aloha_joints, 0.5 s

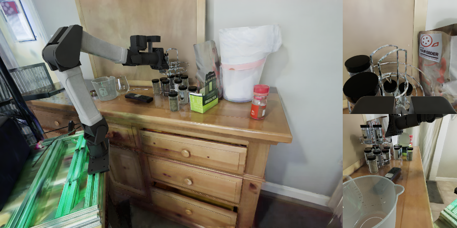R joints 36 84 58 16 7 2, 391 263 177, 86 48 -18, 48 -88 -1, 0. Camera 138 -588 360, 25 85 -46, 94 -33 -9
[0.633, 1.467, 1.017, 0.271, 0.127, 0.036, 0.00]

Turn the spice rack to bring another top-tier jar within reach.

[0.338, 1.601, 1.148, 0.239, -0.505, -0.106, 0.00]
